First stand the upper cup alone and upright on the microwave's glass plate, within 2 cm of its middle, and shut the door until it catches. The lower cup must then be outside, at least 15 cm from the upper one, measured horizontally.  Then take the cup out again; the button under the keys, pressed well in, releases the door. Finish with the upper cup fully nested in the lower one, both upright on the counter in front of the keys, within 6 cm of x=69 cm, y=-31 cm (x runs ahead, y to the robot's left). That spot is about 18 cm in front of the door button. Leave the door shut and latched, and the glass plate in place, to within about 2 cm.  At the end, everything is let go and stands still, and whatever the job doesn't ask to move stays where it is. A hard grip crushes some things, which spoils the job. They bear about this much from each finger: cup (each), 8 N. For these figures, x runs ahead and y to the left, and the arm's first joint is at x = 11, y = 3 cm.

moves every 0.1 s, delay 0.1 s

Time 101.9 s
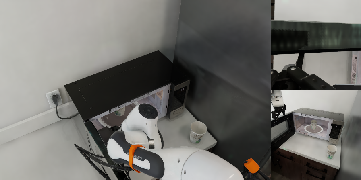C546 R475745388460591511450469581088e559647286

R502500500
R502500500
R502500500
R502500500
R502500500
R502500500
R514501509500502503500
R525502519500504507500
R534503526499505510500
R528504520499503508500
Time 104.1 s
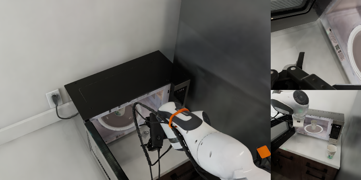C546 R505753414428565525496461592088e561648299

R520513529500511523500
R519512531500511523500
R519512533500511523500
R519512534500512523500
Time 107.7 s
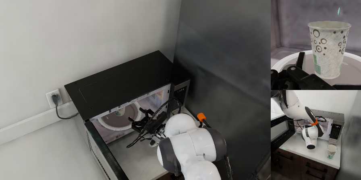C546 R495777471425495566566500575088e544684354

hold
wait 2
R491503510
R480506520
R476508522
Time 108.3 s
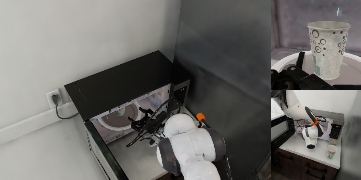C546 R495777472426495567567500574088e543685355

R469510527
R467512530
R473510527
R475509527
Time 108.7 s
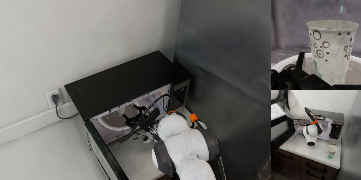C546 R486779479426496567567500575088e540691357

R478507525
R480505524
R485503518
R487502516
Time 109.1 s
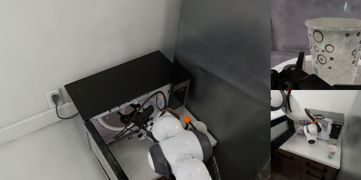C546 R479781485425495566566500575088e537697359

R489501514
R490501513
R491501512
R492501511
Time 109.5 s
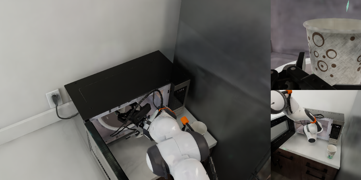C546 R476782488425495566566500575088e536701360

R493501510
R493501510e505509505
R494500509e506508505
R497500507
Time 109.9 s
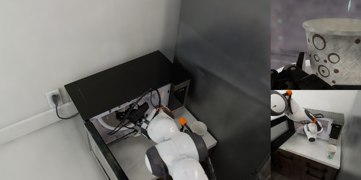C546 R473782490425496566566500575088e535703361

R501499506
R503500504
R503499503
R503499502
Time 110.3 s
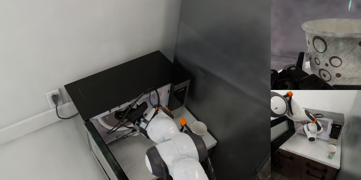C546 R472782491426495567567501574088e535704361

R502499502
R502500501
hold
hold
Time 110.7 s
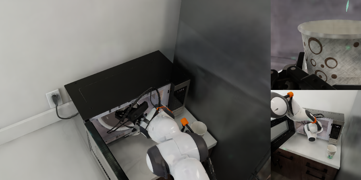C546 R473782492426495567567501574088e536705362

hold
hold
hold
hold
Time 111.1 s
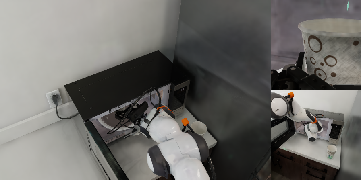C546 R473782492426495567567500575088e537705362

hold
hold
R500500500499500500489
R500500500499500500489
R500499500500500500491
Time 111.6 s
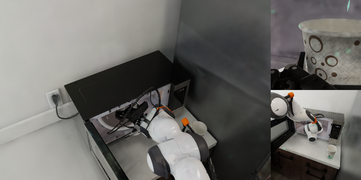C546 R473782492426495567567500575081e537705362

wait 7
R500492499
R500484499
R500477499
R500472498
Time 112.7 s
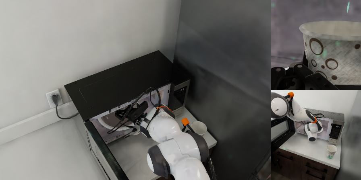C546 R472780492426494567567499575077e537704362

R501477497
R501486495
R501494493
R502498492497500500500
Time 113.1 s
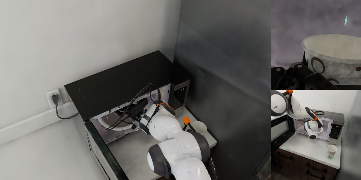C546 R472774494426493567567498574077e537702361

R502500492497500500500
R502499493497500500500
R502497494
R501496495
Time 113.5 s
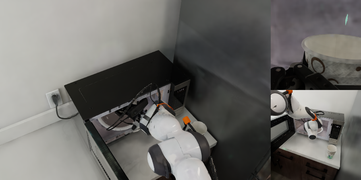C546 R472775493426494567567499574077e537701361

R501497497
R501499498
hold
hold
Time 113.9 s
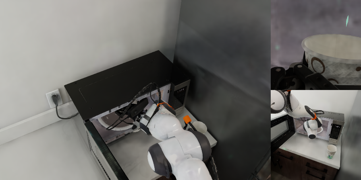C546 R472774492426495567567500574077e537699360

R499502501
R499501502
R499500502
R499500502
R499500502
R499500502
R499500502
R510500492
R522500482
R525500477
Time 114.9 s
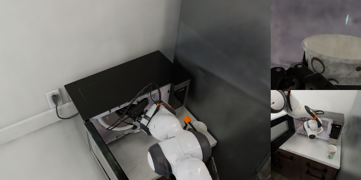C546 R473774491426496567567500574077e537698360

R532495469
R535489464
R535486463
R537484461
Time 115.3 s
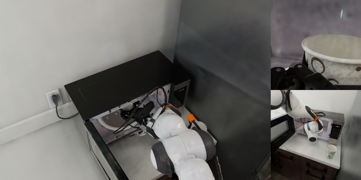C546 R482776486426496567567501575077e540693358

R538483459
R539484458
R541485458
R541486459
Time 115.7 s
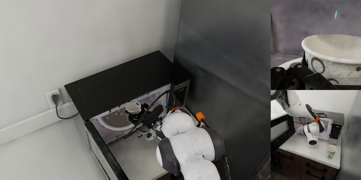C546 R493774477425497567567502575077e544685355

R542486460
R530487468
R530487468503501500500
R531487468503501500500
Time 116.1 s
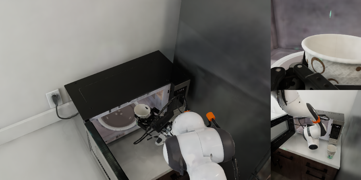C546 R505773469426497567567502574077e549679352

R535487466503501500500
R529487472503501501500
R532485474504503501500
R535484476504504500500
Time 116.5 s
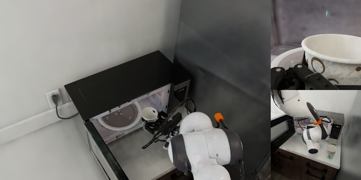C546 R514772463426498568568502574077e553675349

R540483475504505500500
R531484479504504500500
R533481482504507500500
R535480485504509500500
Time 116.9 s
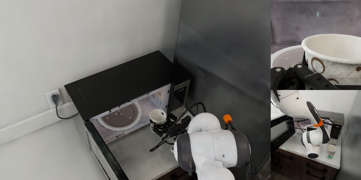C546 R525770458430497571571502570077e556672346

R541478486504512500500
R534480489504510500500
R537479490504512500500
R539479491504514500500
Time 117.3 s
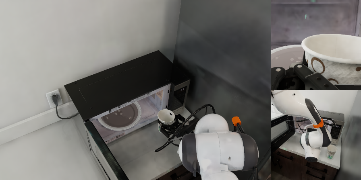C546 R536767456435497576576502565077e559668342

R544479492503516500500
R535482493503513500500
R538484494502514499500
R542485496502514498500
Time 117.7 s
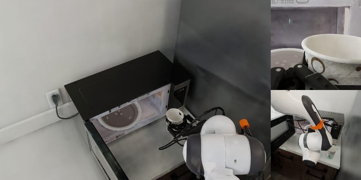C546 R547763454444496583583502556077e561664338

R547486496502516498500
R538488496502513498500
R539491498502512498500
R541494500502512498500
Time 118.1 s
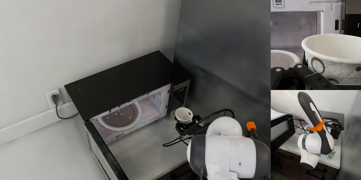C546 R559761454453496588588502547077e563662335

R545496503502512498500
R538496502502511498500
R535498503502510498500
R530499504502509498500
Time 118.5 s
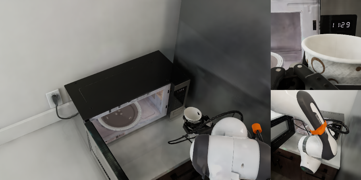C546 R570760454461496592592502539077e565662335

R527500505502508498500
R525501505501507498500
R522502506501507498500
R519502507501506498500
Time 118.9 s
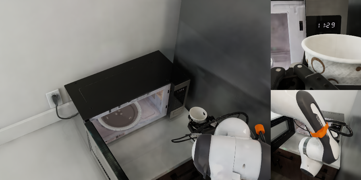C546 R576759454466496594594502534077e566662334

R517502508501506498500
R517502508501505498500
R517503508501505498500
R517503508501505498500
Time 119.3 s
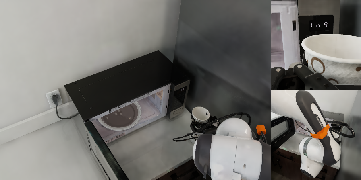C546 R580759454468496595595502532077e567662334

R515504508501505498500
R511504508501504498500
R509503508501503498500
R508503507501503498500
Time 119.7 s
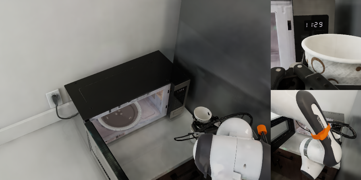C546 R582759455470496595595502530077e567662335

R508503507501503498500
R507503507501503498500
R506503506501503498500
R503503504
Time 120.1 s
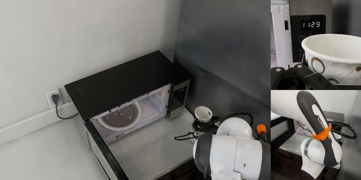C546 R583760456471496596596501529077e567663335

R500502503
hold
hold
hold
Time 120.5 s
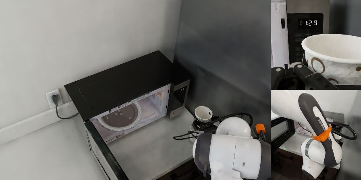C546 R584761457473495596596500527077e567663336

R500498499
R500498499
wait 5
R500505501
R500511504
R501521504501500501500
R501531505
R501539504
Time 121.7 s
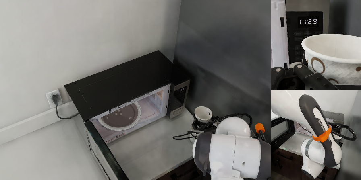C546 R584763457473496596596500527077e567665338

R501541504
R501533504
R501528504
R501523504503499500500
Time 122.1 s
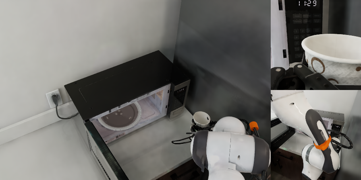C546 R584773457474497596596501526077e568670344

R501520503503499500500e510519516
R500517502503499500500e511516513
R501515502503499500500
R501512501503498500500
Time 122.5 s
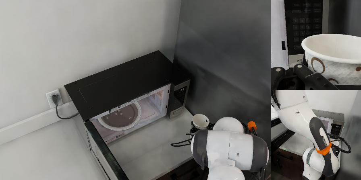C546 R584779458474497596596500526077e570674348

R500512501503498500500
R499512500502498500500
R498513500502498501500
R498511500502498501500
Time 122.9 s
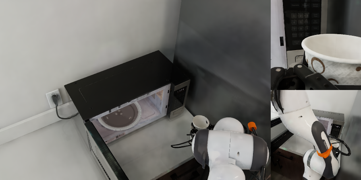C546 R584782458474497596597500526077e571676349

R499507500503498501500
R499505500503498500500e508508505
R499503500503499500500e507507504
R499502499
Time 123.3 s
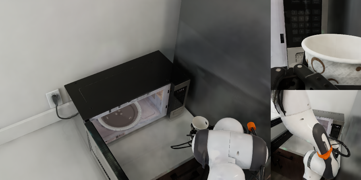C546 R584783458474497596596500526077e571677350

R499502499
R499503499
R498503499
R498502500
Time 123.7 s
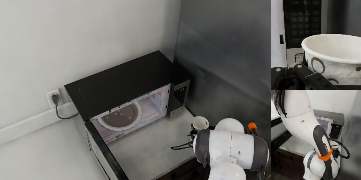C546 R584783458474495596596500526077e572678351

hold
hold
hold
hold
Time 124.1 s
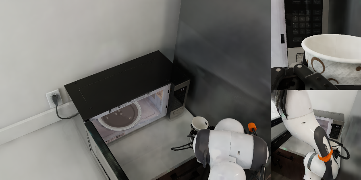C546 R584784458473494596596500527077e573679351

hold
hold
R500499499499500500511
R500499499499500500512
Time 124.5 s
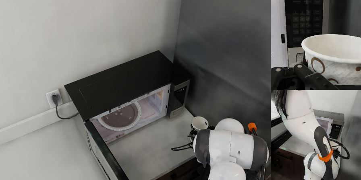C546 R584784458473494596596500528078e573679351

R500499499499500500509
hold
hold
hold
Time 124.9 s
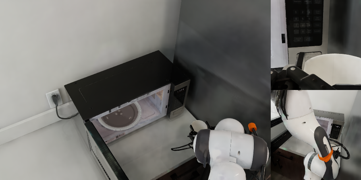C546 R584784458472494596596500528088e573679351

hold
hold
hold
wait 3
R504495485
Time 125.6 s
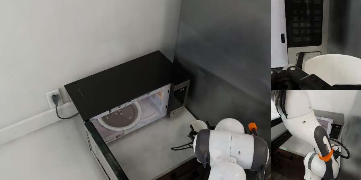C546 R584784458472495596596499528088e573678351

R507491471
R510488465
R511473458498499500500
R509460455496497499500
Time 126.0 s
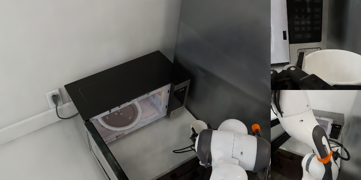C546 R586783451472498596596500528088e573673346

R502443465490494497500
R496431476485492495500
R485424484483489492500
R476423486484487490500
